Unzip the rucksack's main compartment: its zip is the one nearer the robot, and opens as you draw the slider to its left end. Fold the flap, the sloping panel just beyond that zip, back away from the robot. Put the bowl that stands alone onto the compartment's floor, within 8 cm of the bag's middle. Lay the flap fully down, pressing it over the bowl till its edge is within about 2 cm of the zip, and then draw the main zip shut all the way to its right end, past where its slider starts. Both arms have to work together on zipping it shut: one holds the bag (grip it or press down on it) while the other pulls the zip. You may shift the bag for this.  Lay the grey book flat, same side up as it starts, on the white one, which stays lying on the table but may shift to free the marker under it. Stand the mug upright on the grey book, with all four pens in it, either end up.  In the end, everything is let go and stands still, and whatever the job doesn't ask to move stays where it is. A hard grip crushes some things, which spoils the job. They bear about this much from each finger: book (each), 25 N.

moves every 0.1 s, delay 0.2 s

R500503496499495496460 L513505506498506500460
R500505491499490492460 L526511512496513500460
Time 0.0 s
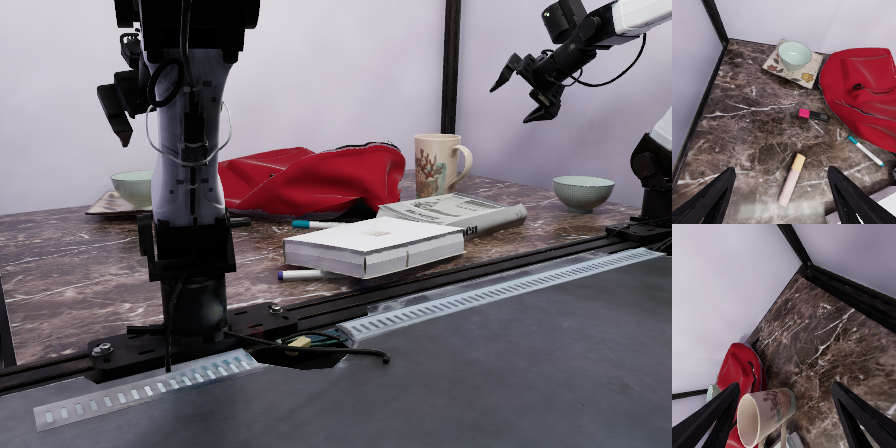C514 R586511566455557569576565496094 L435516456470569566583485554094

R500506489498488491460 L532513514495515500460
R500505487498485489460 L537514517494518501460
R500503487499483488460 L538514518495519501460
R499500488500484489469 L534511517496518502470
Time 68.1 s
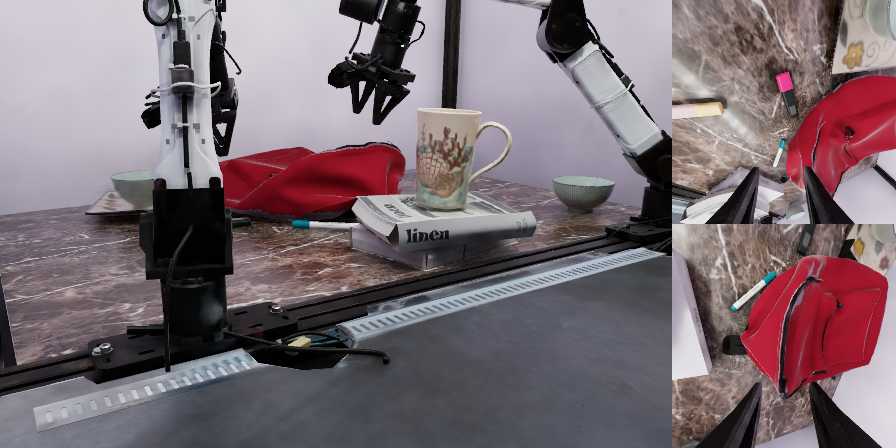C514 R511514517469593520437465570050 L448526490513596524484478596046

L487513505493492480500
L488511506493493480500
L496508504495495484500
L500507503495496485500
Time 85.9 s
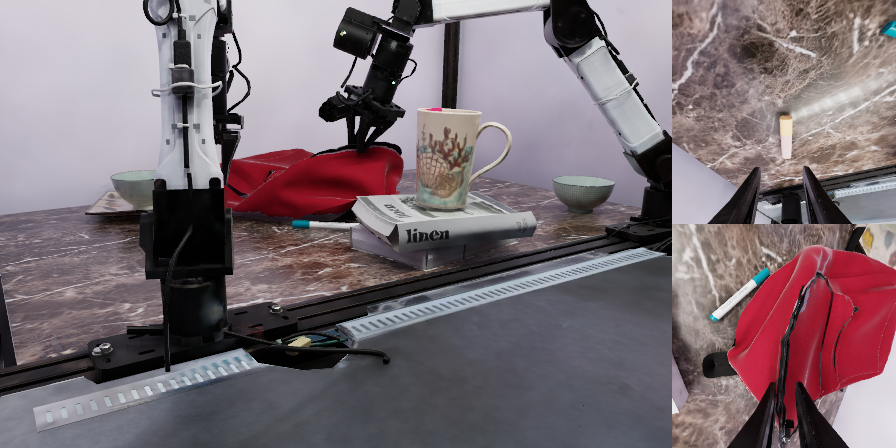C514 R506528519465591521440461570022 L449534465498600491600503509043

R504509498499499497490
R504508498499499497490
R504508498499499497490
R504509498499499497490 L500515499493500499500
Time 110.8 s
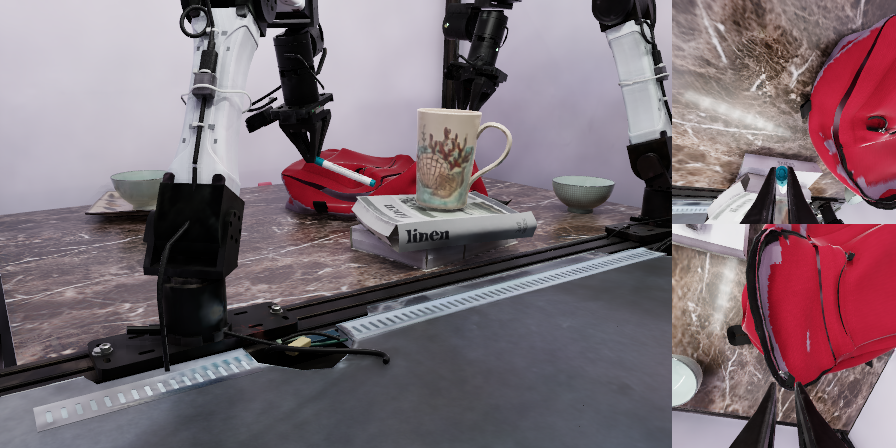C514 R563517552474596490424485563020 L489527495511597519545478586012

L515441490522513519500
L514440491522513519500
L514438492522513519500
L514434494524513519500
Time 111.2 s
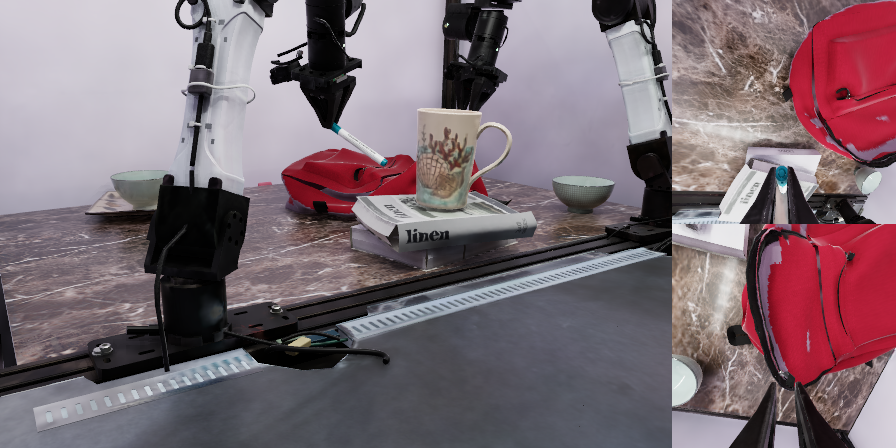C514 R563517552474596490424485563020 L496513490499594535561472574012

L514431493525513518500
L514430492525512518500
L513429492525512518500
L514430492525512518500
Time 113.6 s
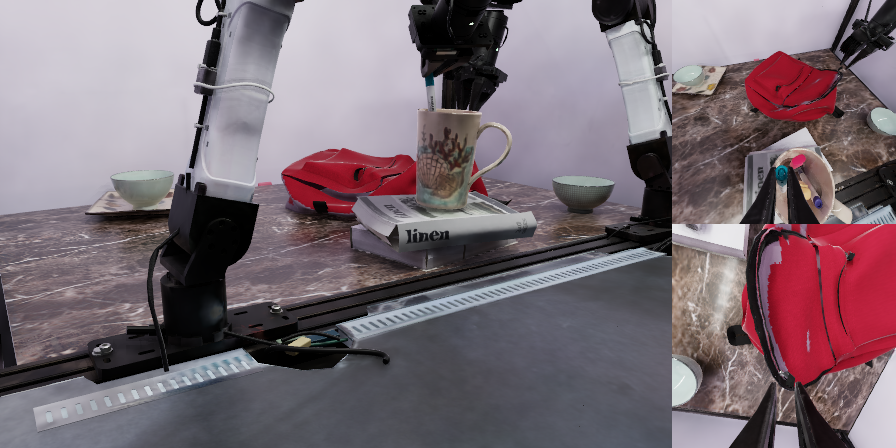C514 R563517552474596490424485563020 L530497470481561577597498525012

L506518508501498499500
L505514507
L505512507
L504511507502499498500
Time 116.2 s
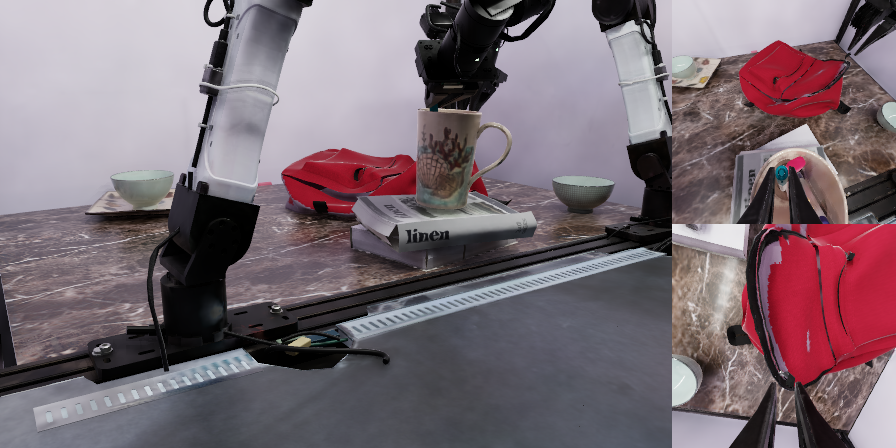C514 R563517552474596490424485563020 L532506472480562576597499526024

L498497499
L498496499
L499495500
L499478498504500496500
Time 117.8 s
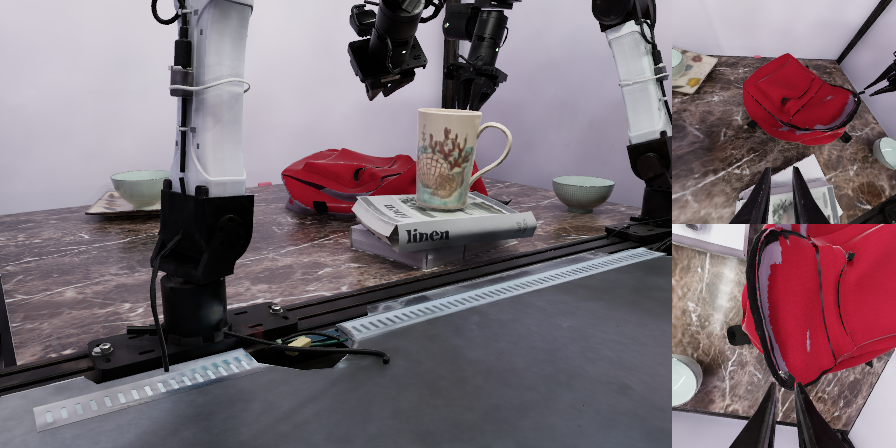C514 R563517552474596490424485563020 L512504492494562579593475527020

L497509528505513478492
L502509528506514476493
L507506523507515478495
L508508523508515478495
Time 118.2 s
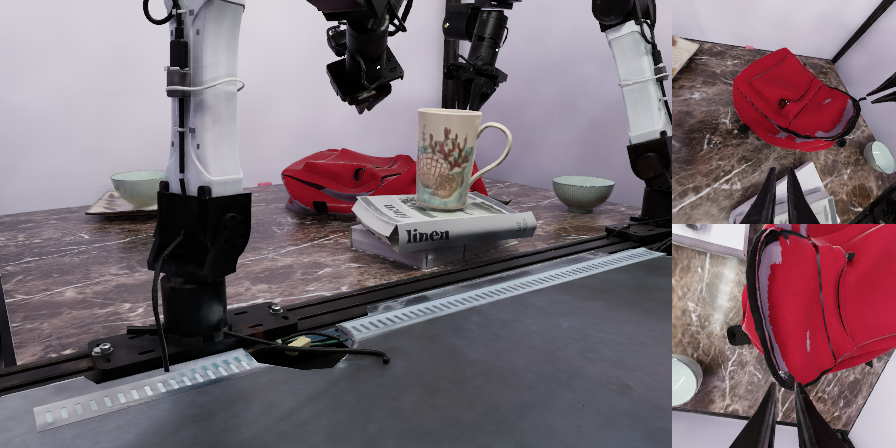C514 R563517552474596490424485563020 L506512499504563578589463525010

L510511524508516477495
L510512522507515479500
L508518524507515479500
L508520523507515478500
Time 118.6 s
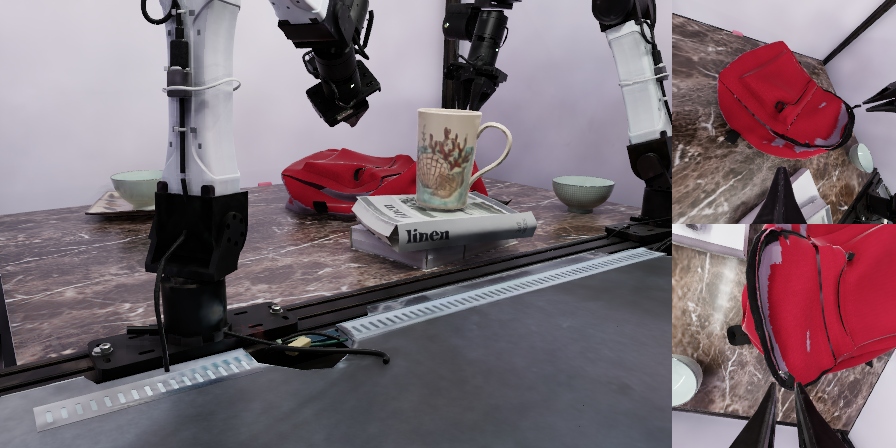C514 R563517552474596490424485563020 L502518505518560578583448521000

L509516520507515480500
L507517521507514479500
L509513519508514480500
L509512517508513481500
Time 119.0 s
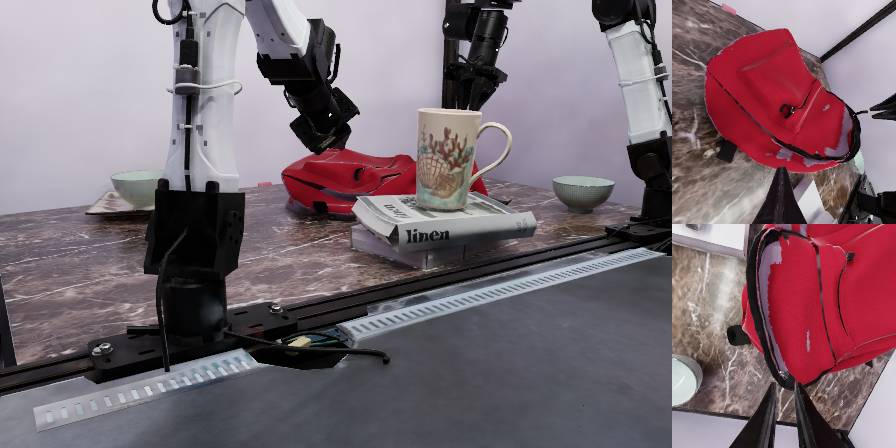C514 R563517552474596490424485563020 L498530513532556577574435517000

L510508512507512484500
L511503508508511487500
L513499506508510490500
L512499504508509492500
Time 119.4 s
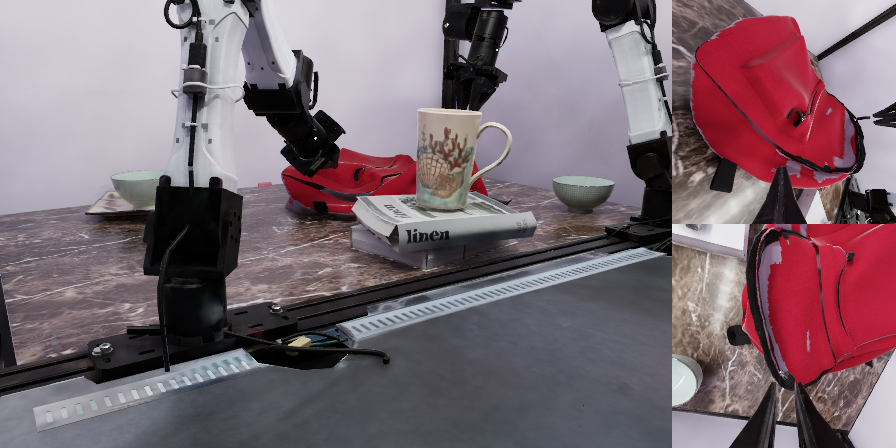C514 R563517552474596490424485563020 L496537517540552576567428515000

L511501502507508494500
L509501501506508495500
L508500501506507495500
L508501501505507495500
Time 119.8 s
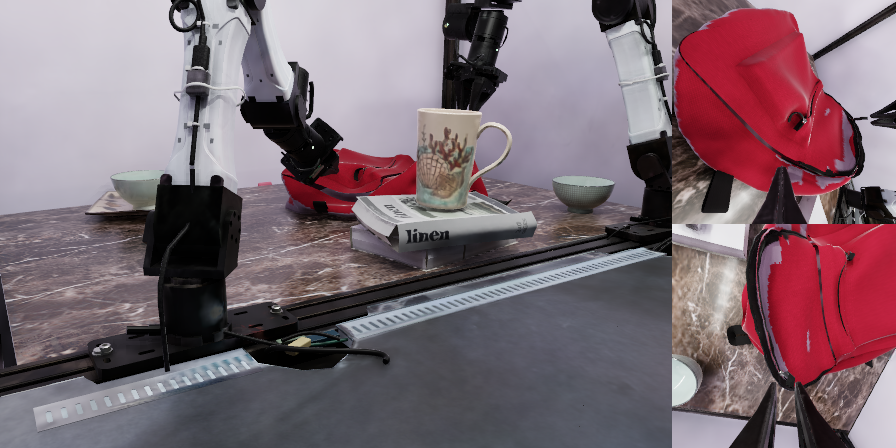C514 R563517552474596490424485563020 L496539519543549576565425512000

L508501501505507496500
L509499500505507496500
L509495499506507496500
L509491499506507496500
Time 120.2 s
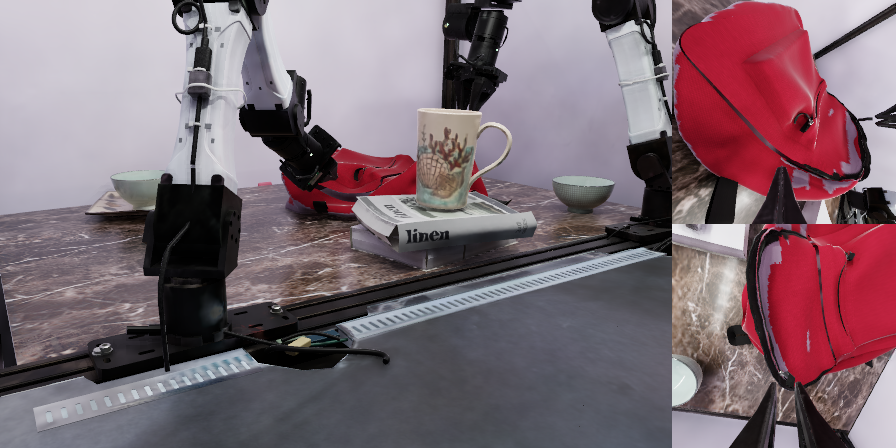C514 R563517552474596490424485563020 L496543520543549575565425512000

L509490499506507496500
L509492498506507496500
L510492498506507496500
L509493498505506497500
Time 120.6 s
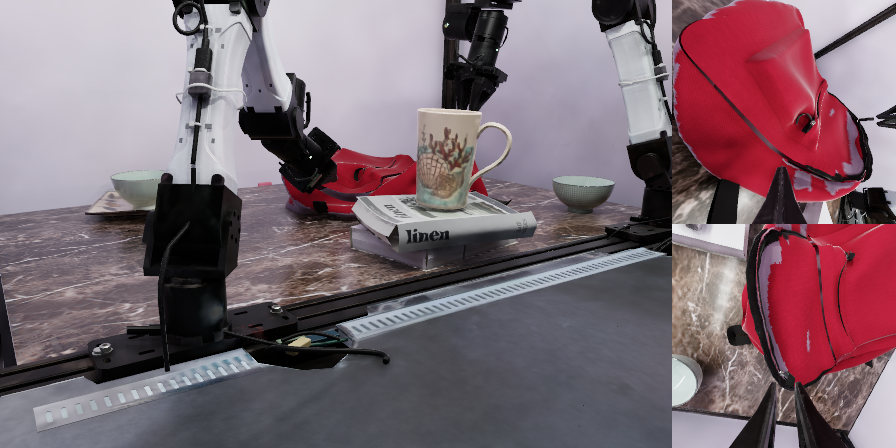C514 R563517552474596490424485563020 L496542520544548576564424511000

L507496498503505498500
L504497498502503499500
L502499499
hold
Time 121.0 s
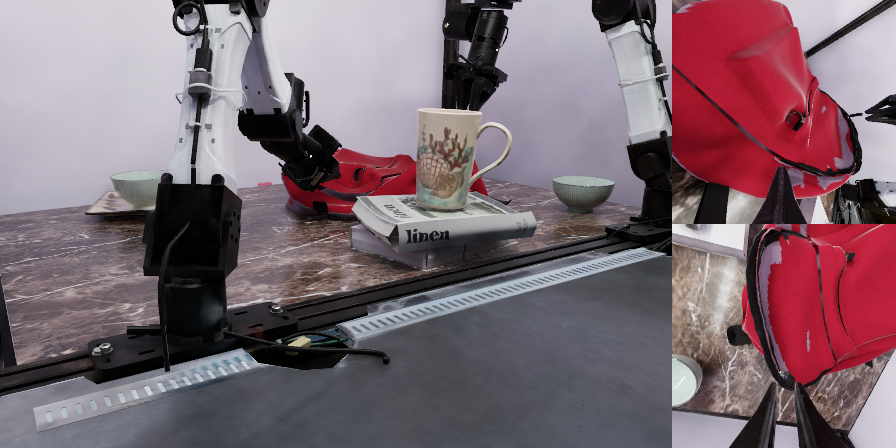C514 R563517552474596490424485563020 L498540520549544575562422505000

hold
hold
hold
R501500501503499497512 L499514500
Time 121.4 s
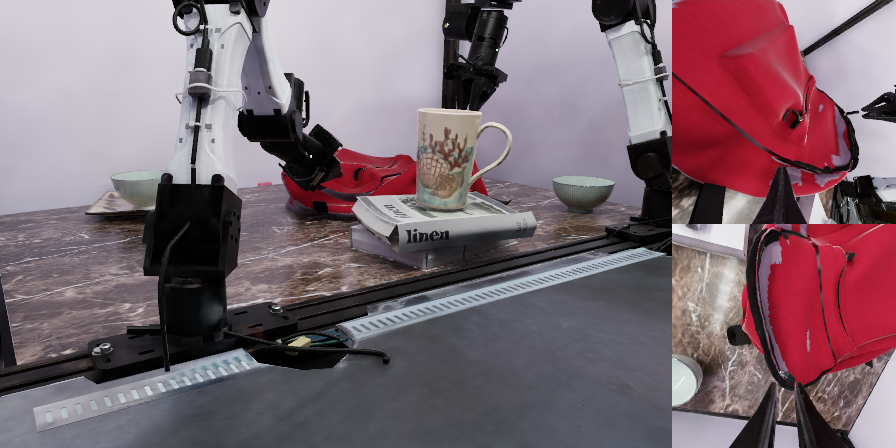C514 R563517552474596490424485563020 L498540520550543575562422504000

R501501502506499494512 L499526500
R501501503506499494508 L499525500
R499500503508499492500 L499526500
R498500503509499491500 L499517502
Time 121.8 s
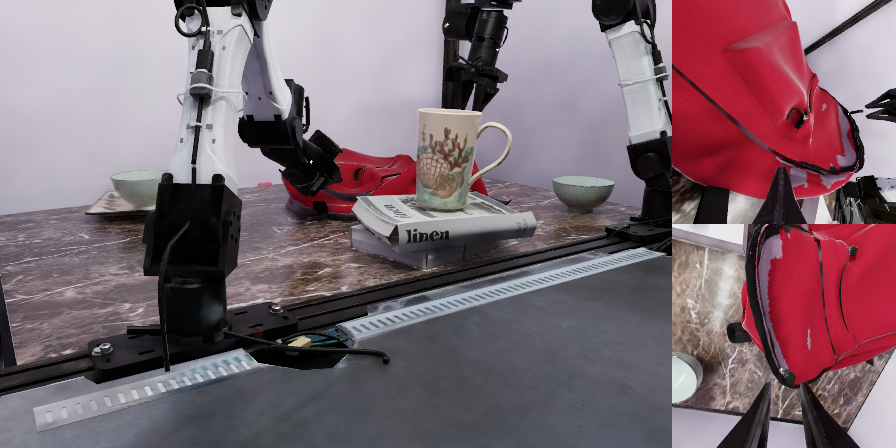C514 R563518553477597494423486562031 L498548519550545574562422506000

R498499504508499493500 L500507504504499500500
R497504505506500496500 L499510503
R498508506504501498500 L499510503
R497509505503501499500 L499508503
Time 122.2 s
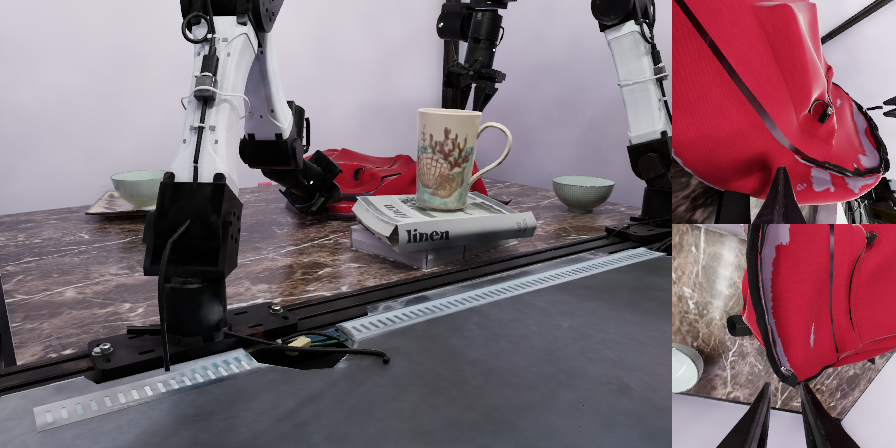C514 R564518553483599498421488559031 L498552519550545574562422505000

R497512504 L499505502
R496510505
R495509505503501501500
R495507505503501501500 L499502500
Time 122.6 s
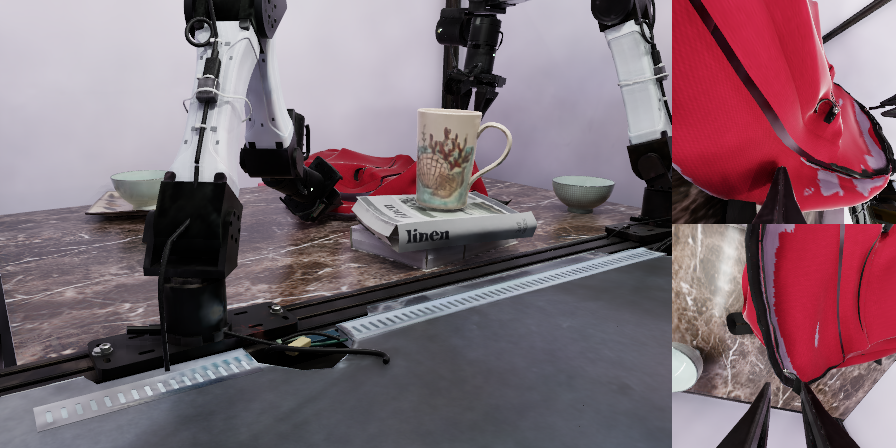C514 R564522553485599498420489560031 L498554520550543575562422503000

R495506505503501501500 L499502500
R495506504503501501500 L499502500
R496507504 L499502500
R496504503
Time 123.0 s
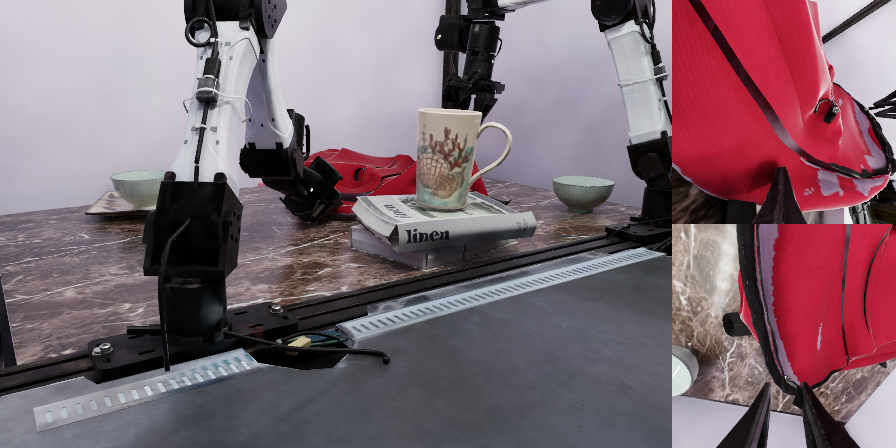C514 R564524553485599498420489560031 L498554520550543575562422503000

R496500503503501501500
R496498504503501501500
R496498503
R496498502
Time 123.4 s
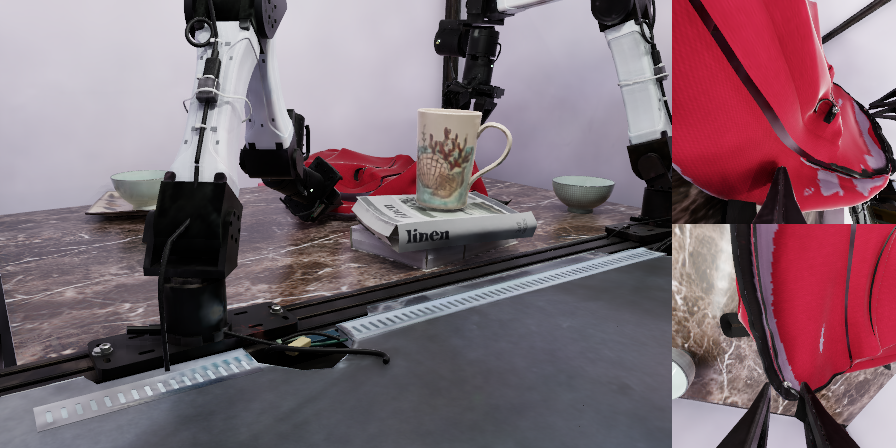C514 R564526553486599499420489560031 L498554520550543575562422503000

R496498502
R496498502
R497498501
R498498500
R499498500
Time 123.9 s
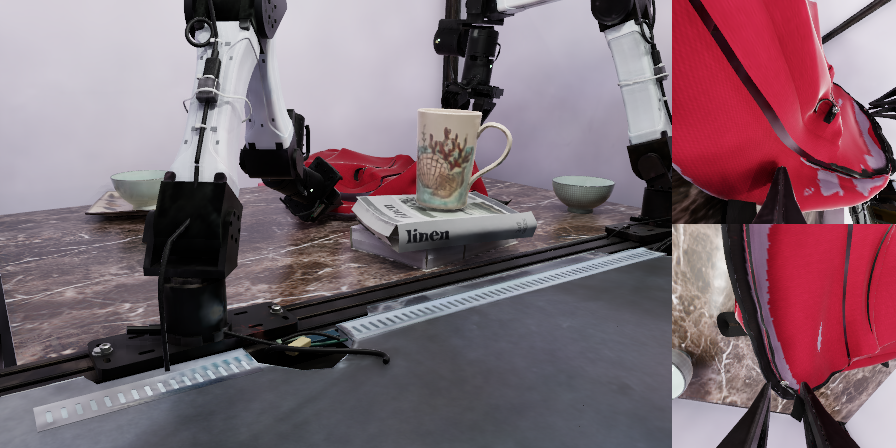C514 R563526554485599500421488560031 L498554520550543575562422503000

R499498500
R500498500
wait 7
R499498501500500501491 L499504499496500502500
R499497503500500501491 L499507500493500504500
R499497503500500501482 L499510500490500506500
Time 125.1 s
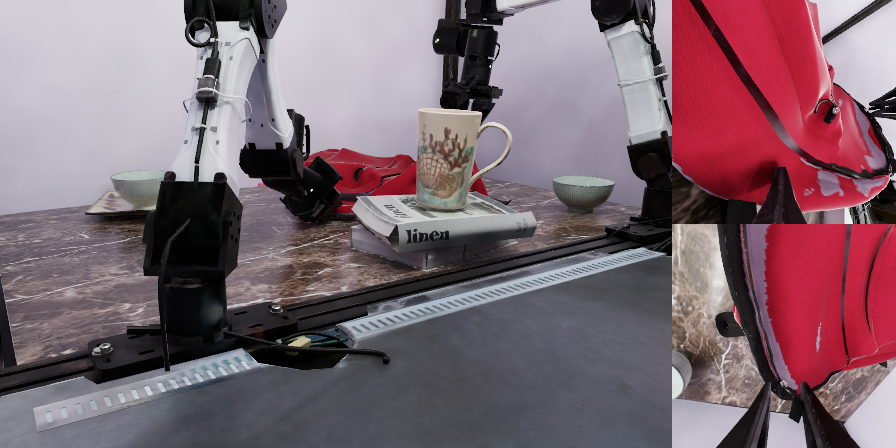C514 R563526554485599501421488560029 L498554520550543575562422503000

R499497502500500501484 L499513500488500507500
R499498502500500501487 L498513497489500506500
R499498502500500501490 L499513494490501505500
R498499502500500501495 L499513492492501504500
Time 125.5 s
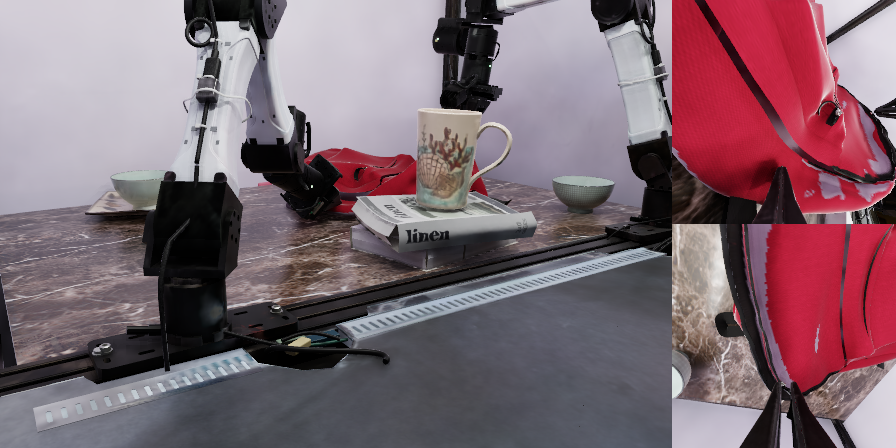C514 R563525554486599501421488560011 L498554522548547574564424507000

R498499503500500501495 L499512492492501504500
R498499503500500501495 L499512492493501504500
R497499503 L499512492493501503500
R497500503 L499512492493500503500
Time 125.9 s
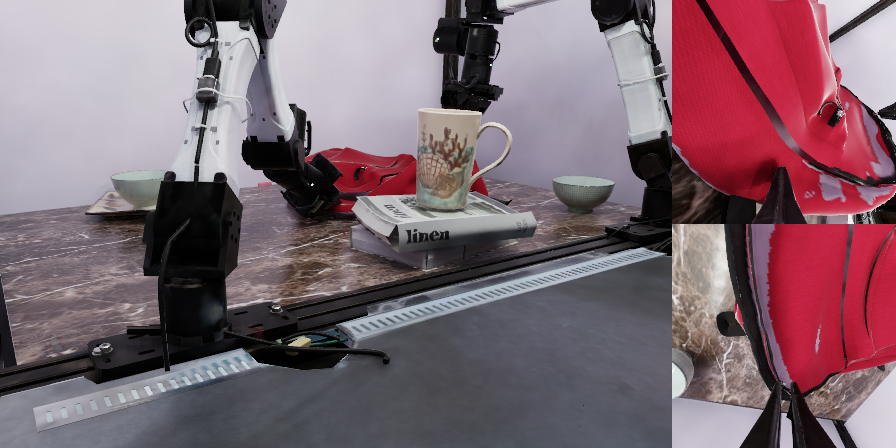C514 R563525554486599500421488560011 L498554522548547574565424507000

R498501503 L499511492493500502500
R498502503 L499511492493500502500
R498502502 L500511493494500501500
R498502501 L500511493494500501500
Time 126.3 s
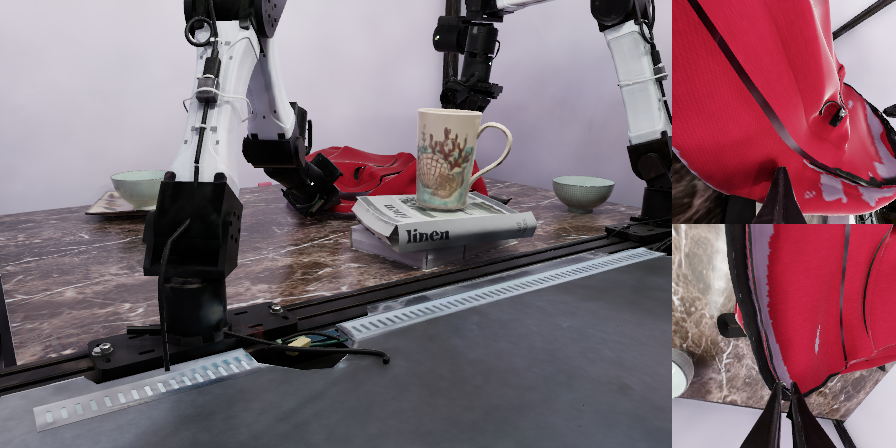C514 R563525554485599500421488560011 L498554522547549573566426508000

R499502501 L500511493495500501500
R499501501 L500511493495500501500
L500511494496500500500
L499510494496500500500
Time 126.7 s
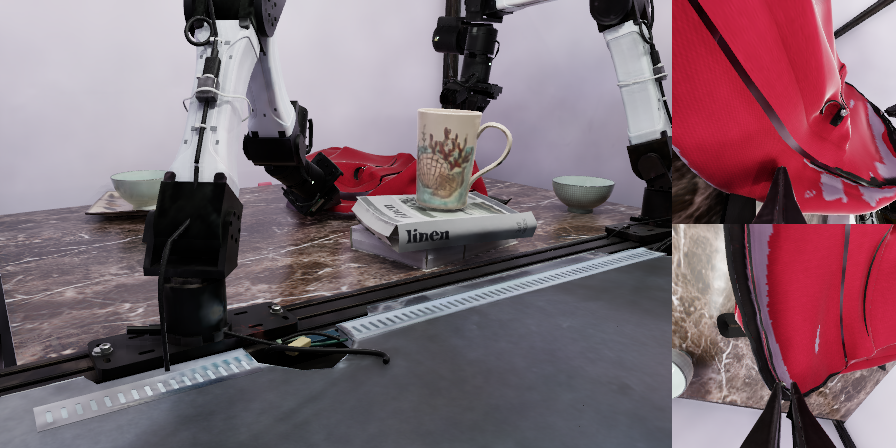C514 R563525554485599500421488560011 L498554522546551573567426509000

L500510495497500500500
L500510495497500500500
L500510495497500500500
L500510495497500500500
L500510495497500500500
L499510495497500500500
L500510495497500500500
L500510495497500500500
R498500495500503501490 L500512495497500500500
R497499489500505502490 L500513495497500500500
R496498482500508502490 L499513495497500500500
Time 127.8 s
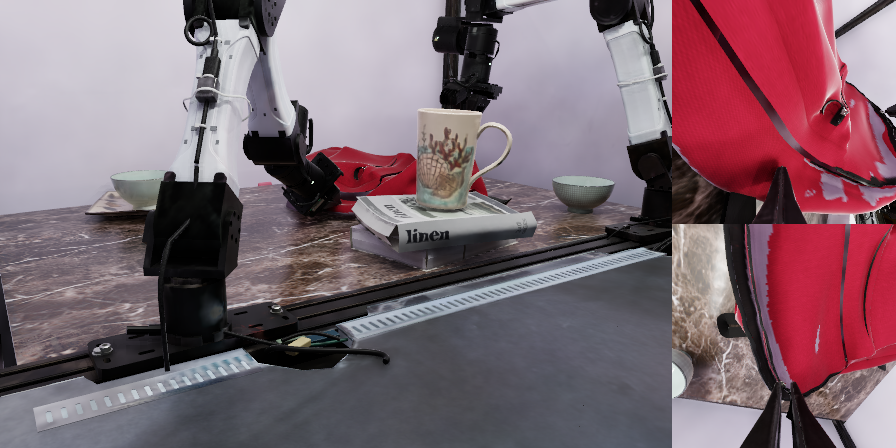C514 R563525554485599500421488561011 L498554522546551573567426509000

R495495475500509503490 L500513495496500500500
R493493467499510503490 L500513495496500500500
R490492462499510503490 L499513494496500500500
R488493460498511503490 L499513495496500500500
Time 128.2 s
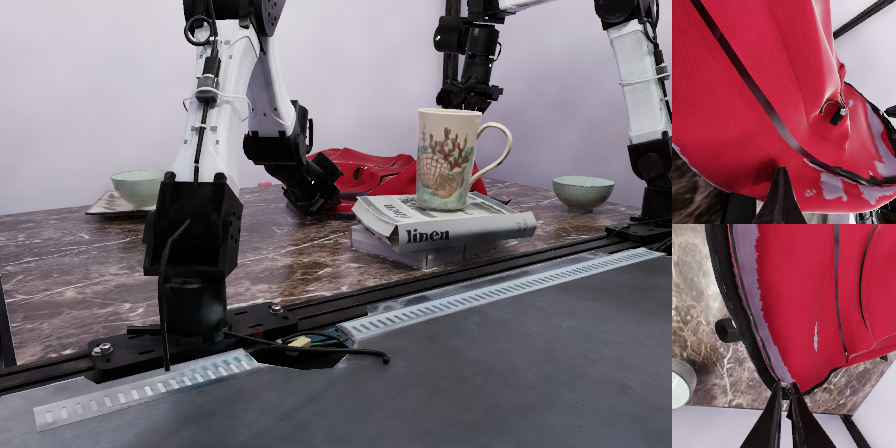C514 R563525552484599504429486569011 L498554522546551573567426509000

R487494459497512504490 L500513495496500500500
R485496460496513505490 L499513494496500500500
R484497463496513505490 L500513494496500500500
R487499471496510504490 L500513494496500500500
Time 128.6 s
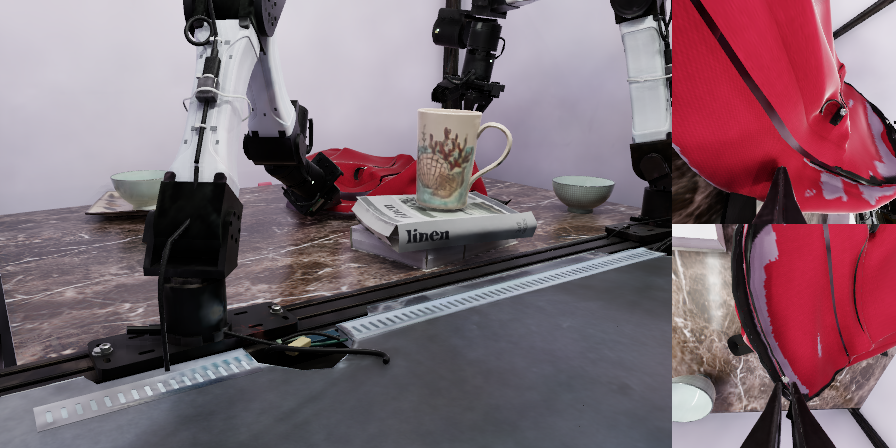C514 R560523544482598507437484576011 L498554522546551573567426509000

R487500475496509503490 L499513495497500500500
R488501479496508503491 L499513495497500500500
R488501480497507503491 L499513495496500500500
R490502482497504503491 L500513494496500500500
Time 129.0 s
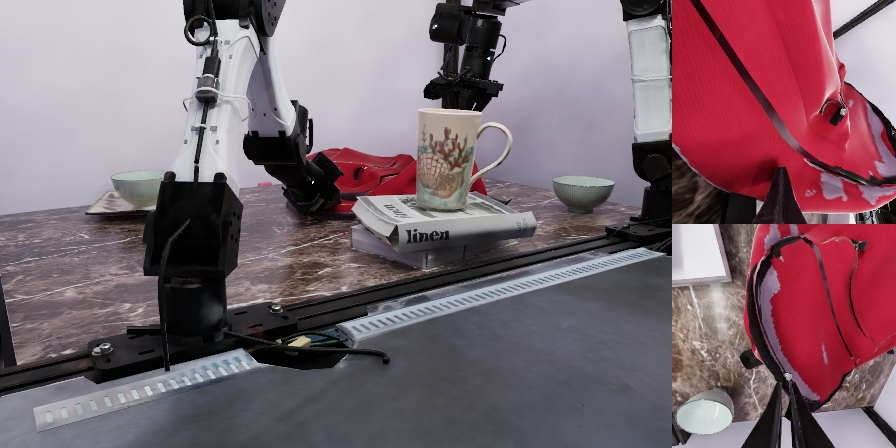C514 R557522537481598506446485583010 L498554522546551573567426509000

R490502483498504503491 L500513494496500500500
R490502485498504503491 L500513494496500500500
R490502484498504503492 L500513494496500500500
R489503484498504503492 L500513495497500500500
